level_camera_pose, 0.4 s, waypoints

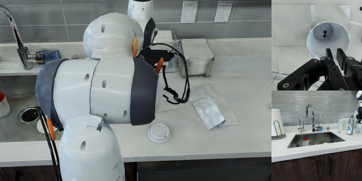R 19 712 773, 0 100 2, -97 1 -25, 16. Camera 862, 0 72 70, 100 0 0
R505678443500600502403501475016

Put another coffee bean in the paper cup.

R499678420500600500401500487036
